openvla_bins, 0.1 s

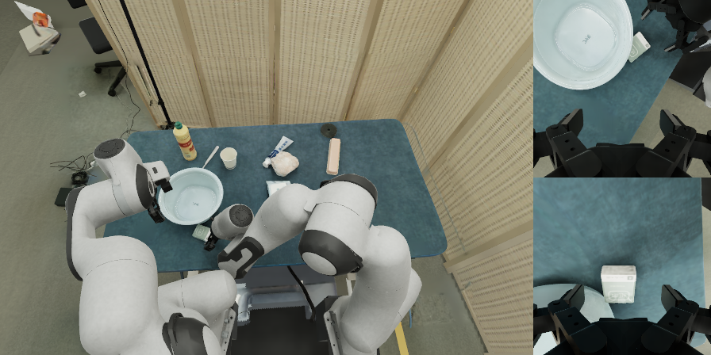R -209 217 1113, -41 33 85, -35 81 -48, 85. L -356 100 937, 0 51 86, 49 75 -45, 85. Camera 1141, 0 -51 -86

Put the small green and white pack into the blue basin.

128 128 128 128 128 128 255 128 128 128 128 128 128 255
